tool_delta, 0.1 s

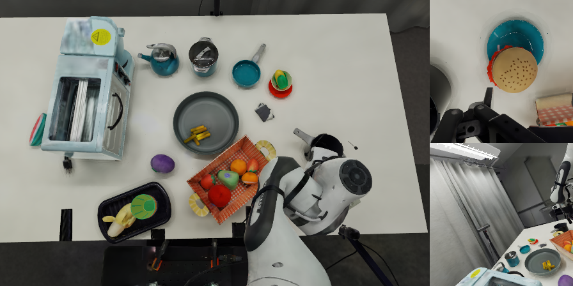R 262 805 29, -3 100 -1, -88 -3 -48, 87. Camera 920, 1 98 20, 100 -1 0

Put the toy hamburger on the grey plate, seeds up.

R498489505503501498501
